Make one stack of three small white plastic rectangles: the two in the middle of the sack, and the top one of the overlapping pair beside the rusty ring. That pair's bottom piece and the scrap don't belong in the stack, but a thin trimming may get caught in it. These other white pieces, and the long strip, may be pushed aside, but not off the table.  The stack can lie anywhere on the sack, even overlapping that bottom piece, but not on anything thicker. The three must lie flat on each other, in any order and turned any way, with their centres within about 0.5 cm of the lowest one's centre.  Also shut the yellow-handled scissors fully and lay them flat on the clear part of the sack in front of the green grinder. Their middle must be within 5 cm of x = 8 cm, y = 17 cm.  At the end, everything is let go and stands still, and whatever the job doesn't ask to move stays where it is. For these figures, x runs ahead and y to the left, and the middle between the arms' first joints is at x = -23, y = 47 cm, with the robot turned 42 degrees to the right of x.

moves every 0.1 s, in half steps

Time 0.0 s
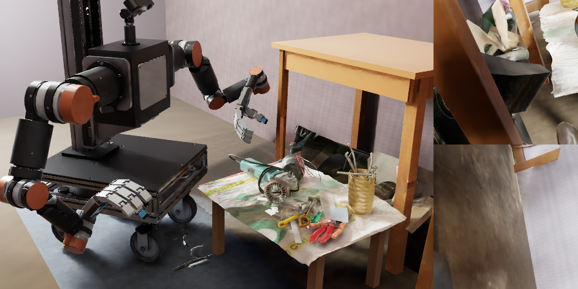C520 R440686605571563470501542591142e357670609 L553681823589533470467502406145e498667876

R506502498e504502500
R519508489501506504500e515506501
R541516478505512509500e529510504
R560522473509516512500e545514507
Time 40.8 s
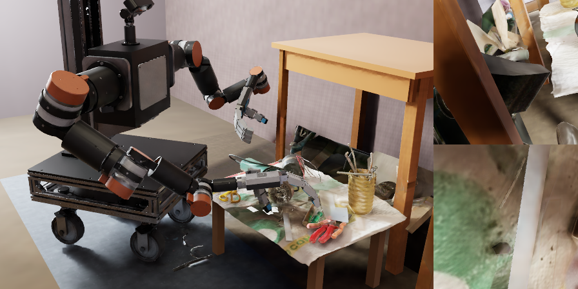C520 R556705651523596483422528556134e436653629 L553681823589533470467502406145e498667876

R488500468500512500500
R486500462503516501500
R485500461503518501500
R486502462502518499500
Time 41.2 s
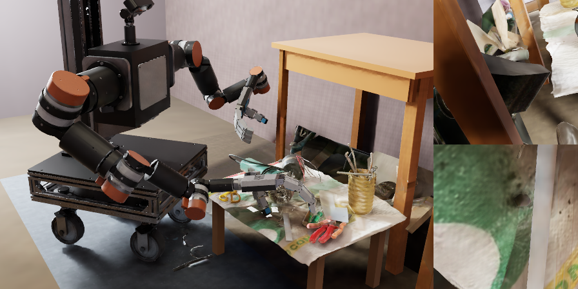C520 R553704642520596481430528566135e433655626 L553681823589533470467502406145e498667876

R486502462500518500500
R478502476500518500500
R472502487502518499500
R467502502503518501500
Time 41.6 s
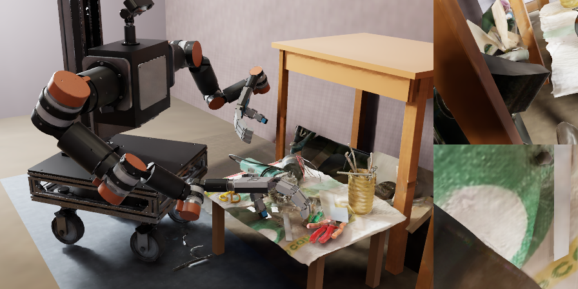C520 R548704637517596477441529575134e430658627 L553681823589533470467502406145e498667876

R462502512503518501500
R459502515502516499500
R460502513502518499500
R460504513503518501500
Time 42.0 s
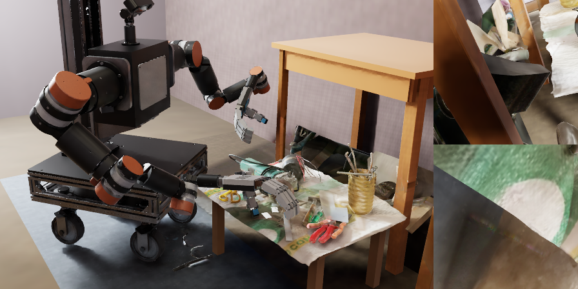C520 R539704639514596475452528583134e427661632 L553681823589533470467502406145e498667876

R461502515501516502500
R461502515500518500500
R461502515502518499500
R472500510502512499500e504498516
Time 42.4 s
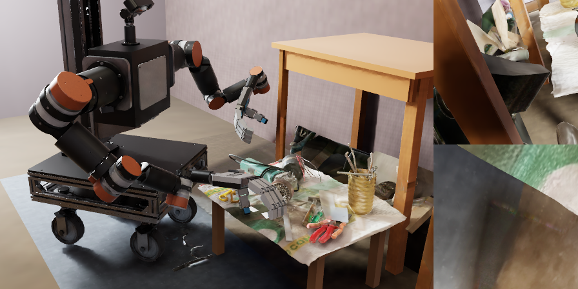C520 R530704641510596474464528589134e425664637 L553681823589533470467502406145e498667876

R484496508500508500500e508494504
R494484500498498501500
R497478497502488499500
R497486486502474499500
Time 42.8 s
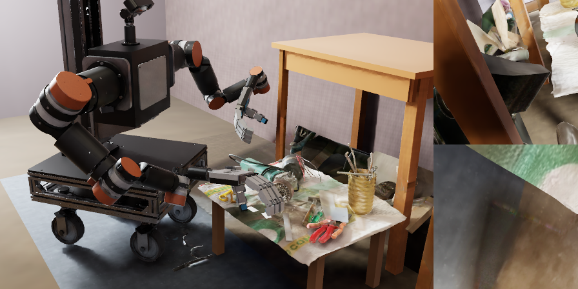C520 R528701642512596475458527587134e425663629 L553681823589533470467502406145e498667876

R494498479500462500500
R491502471498462501500
R492502473498462501500
R494500479500472500500
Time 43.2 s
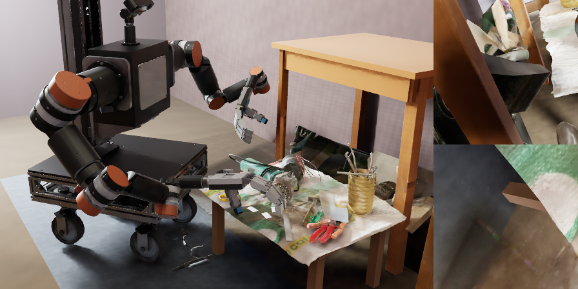C520 R527701638519596480435527571134e419660607 L553681823589533470467502406145e498667876

R495500481498482501500
R499500492498492501500
R500500496
hold
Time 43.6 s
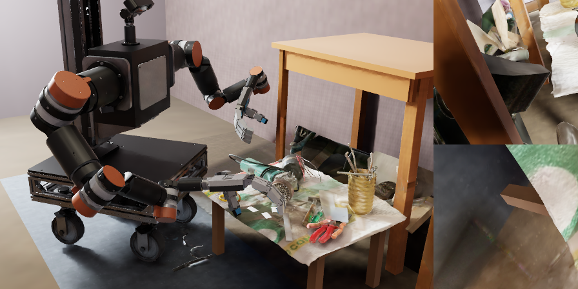C520 R527701636519596481431527567134e418658603 L553681823589533470467502406145e498667876

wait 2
R518500504500496500500
R536500510500494500500
R562496518499490498500
R586496524499486498500
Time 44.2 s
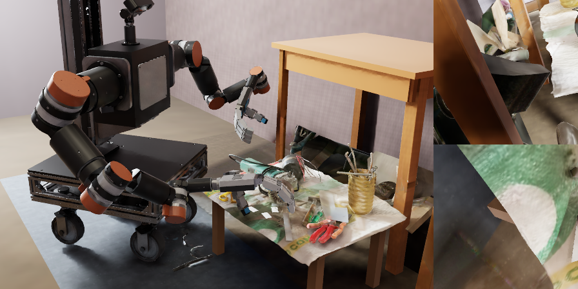C520 R537702640521596483427527562134e424655607 L553681823589533470467502406145e498667876

R592494523497486499500
R591494526498486501500
R559506516497490499500
R529516509497496497500
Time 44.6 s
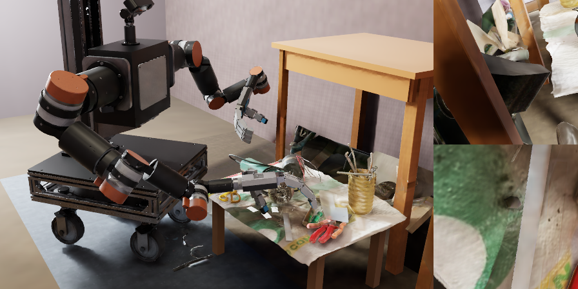C520 R553703644523596485422527556135e435650617 L553681823589533470467502406145e498667876

R512518504
R503514501
R500508500
hold
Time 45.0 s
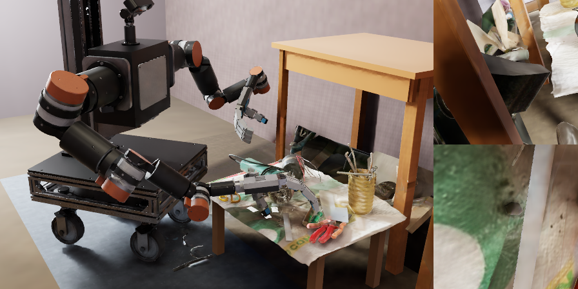C520 R554705644523596485422528556134e435651621 L553681823589533470467502406145e498667876

hold
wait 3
R489502493499508503500
R479502489499516503500
R474502488502518499500
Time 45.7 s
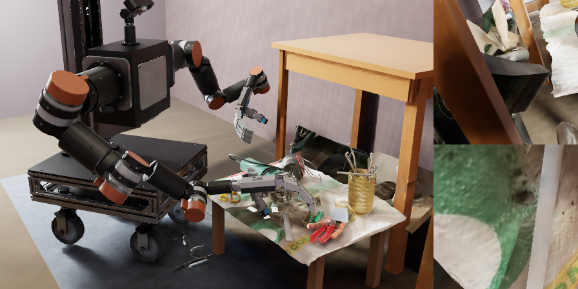C520 R551705642521596481426528561134e433653621 L553681823589533470467502406145e498667876

R472502487502520499500
R470504488503522501500
R471504490503520501500
R469502497502520499500
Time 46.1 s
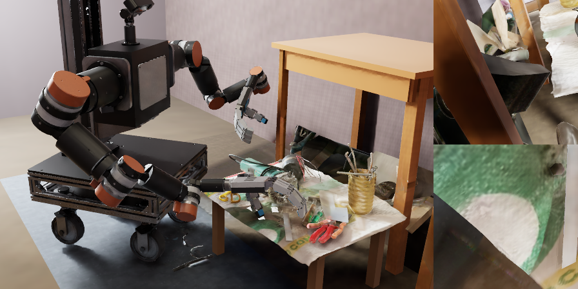C520 R545705639518596478438528573133e430657622 L553681823589533470467502406145e498667876

R469502503502522499500
R470504505503522501500
R470502505501520502500
R470502505500520500500
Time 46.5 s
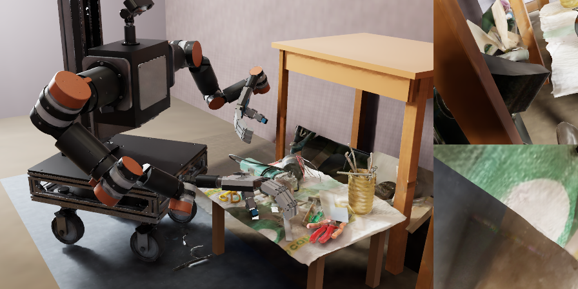C520 R538705639514596476451528583133e427661629 L553681823589533470467502406145e498667876

R470502505502522499500
R470502505500520500500
R472502506500520500500
R482498504503512501500
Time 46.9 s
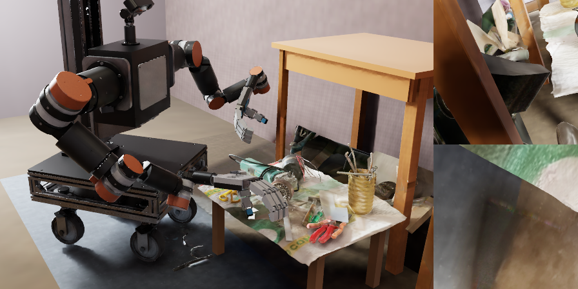C520 R532705639510596474464528589133e426662637 L553681823589533470467502406145e498667876

R491492505500504500500
R496484495500496500500
R498482494500486500500e502494435
R496490484500474500500e491492401
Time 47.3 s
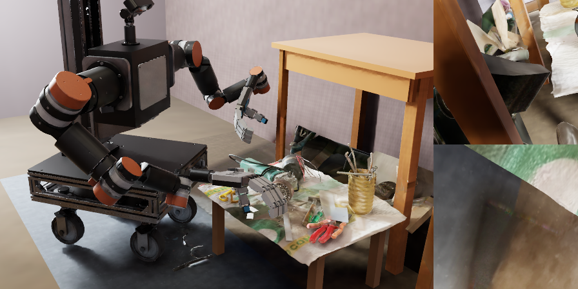C520 R531702639512596475457528586134e426662628 L553681823589533470467502406145e498667876

R494498479500462500500
R492500473500462500500
R491500471498464501500
R494500479498474501500
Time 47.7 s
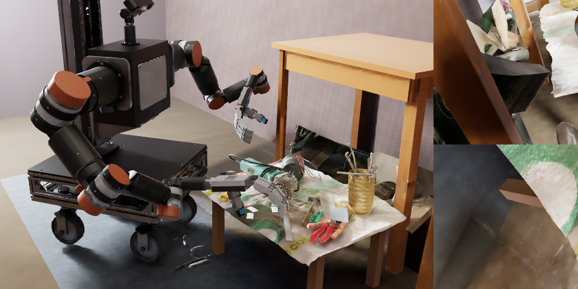C520 R529702635519596480435527571134e420658606 L553681823589533470467502406145e498667876

R496500482498484501500
R499500492500492500500
R500500496
hold
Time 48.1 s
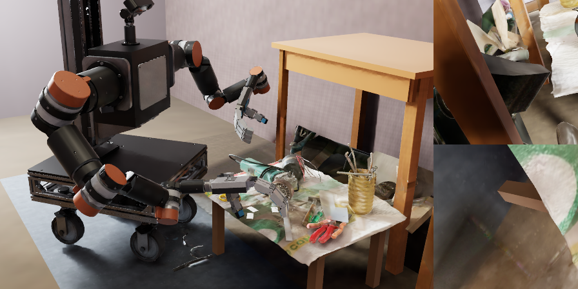C520 R529702634519596481431527567134e419656602 L553681823589533470467502406145e498667876

hold
R511500513500490500500
R524498523500480500500
R540496532497470499500
R551496545497462499500
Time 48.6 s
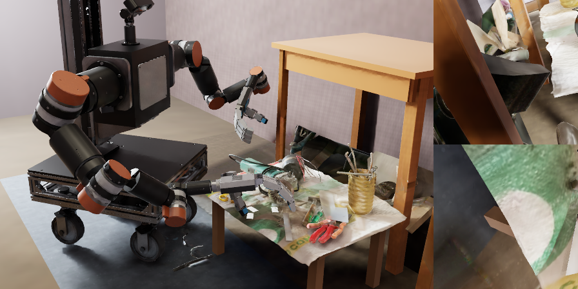C520 R536702641523596486419527553135e423652601 L553681823589533470467502406145e498667876

R540502532497472499500
R526512518497482499500
R512516508498490501500
R502516499
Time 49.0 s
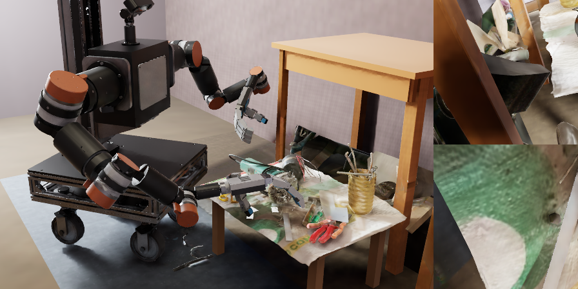C520 R540704645525596488414527542135e429648603 L553681823589533470467502406145e498667876

R500510500e493514509
Re493512505
hold
hold
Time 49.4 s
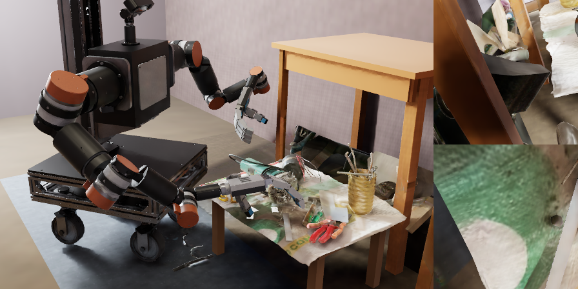C520 R540705645525596489414527542134e428650604 L553681823589533470467502406145e498667876

hold
R495502498498510501500
R489502500498518501500
R483502506502518499500
R482502504502520499500
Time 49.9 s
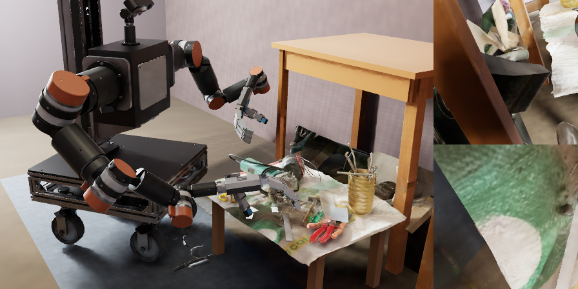C520 R538705644523596483420529553134e425654607 L553681823589533470467502406145e498667876

R485504506503522501500
R485502506503522501500
R483502506502522499500
R483502506502522499500
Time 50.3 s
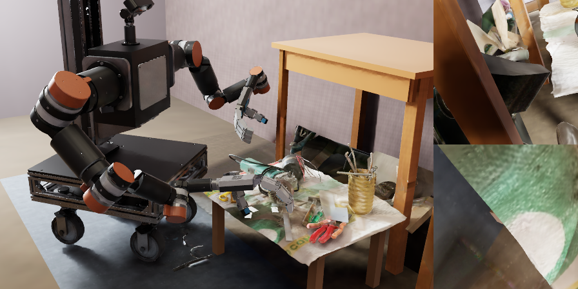C520 R535705644520596480431529566134e423660614 L553681823589533470467502406145e498667876

R485502506503522501500
R487502505503520501500
R491496505500512500500
R495488504
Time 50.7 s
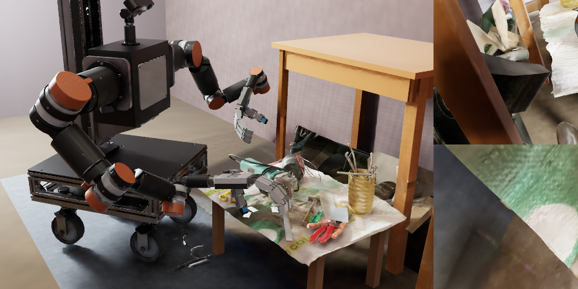C520 R532704645517596478439528574134e422663619 L553681823589533470467502406145e498667876

R486486484502494499500
R475486467502486499500
R473492461498486501500
R475500462498486501500
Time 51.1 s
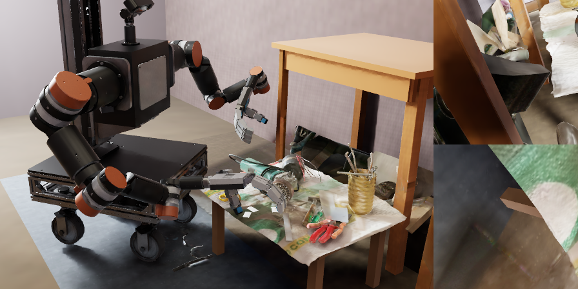C520 R527702639520596480432528568134e417661608 L553681823589533470467502406145e498667876

R487502477500492500500
R497500491
hold
hold
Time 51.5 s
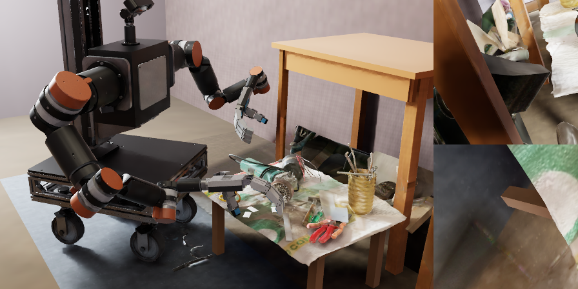C520 R526702637520596481431528567134e416660604 L553681823589533470467502406145e498667876

hold
R505498502506502493500
R512498504513502489500
R515500507517502483500
R521500509521504475500
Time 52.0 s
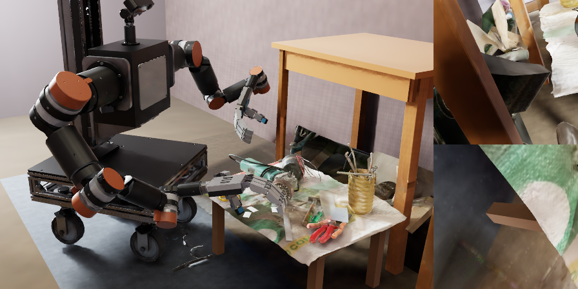C520 R529701638531595492436527571134e416662607 L553681823589533470467502406145e498667876

R516508509516502481500
R511514507512502487500
R508516504505502492500
R501518504
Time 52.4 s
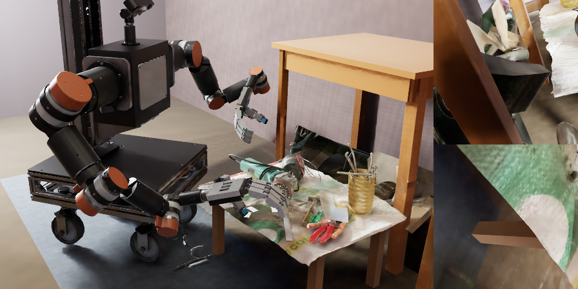C520 R532704640540592499439528574134e418664614 L553681823589533470467502406145e498667876

R501512502
R503508503
R507502508
R510498509
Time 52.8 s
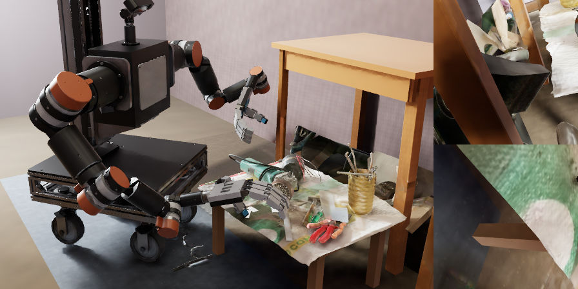C520 R533705641540592498439528574134e419664616 L553681823589533470467502406145e498667876

R512498508
R510496511
R510496511
R513496512
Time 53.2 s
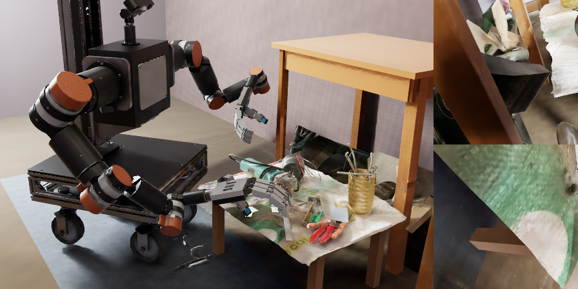C520 R535704643540592498439528574133e420664619 L553681823589533470467502406145e498667876

R507494508
R506496504
R503496503
R501496502
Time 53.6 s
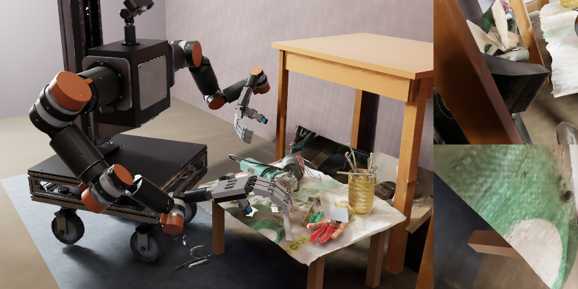C520 R536703644540592498439528574134e421664619 L553681823589533470467502406145e498667876

R500488500
R499480498
R493490488491494510500
R488500479482488520500
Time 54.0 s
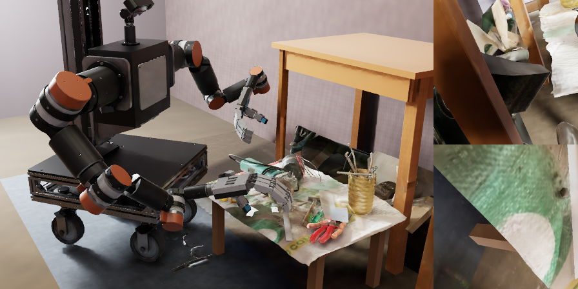C520 R535701642534594494435528570134e420662613 L553681823589533470467502406145e498667876

R486500473480486520500
R486502473480486520500
R490502478484490514500
R492500484490494508500
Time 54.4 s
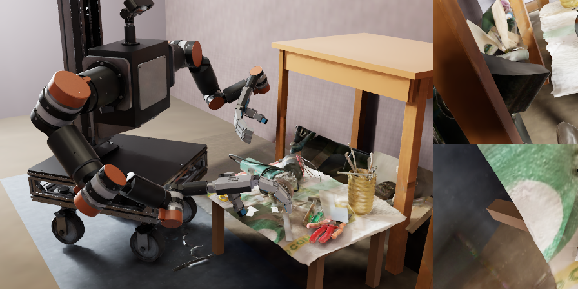C520 R532702638523596484425528560135e419657602 L553681823589533470467502406145e498667876

R495500493495498504500
Re506490493
Re507492495
hold
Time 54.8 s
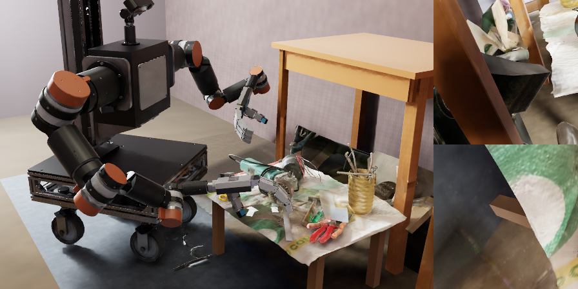C520 R531702637522596483425528559135e419655601 L553681823589533470467502406145e498667876

hold
hold
hold
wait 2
R508500504500490500500
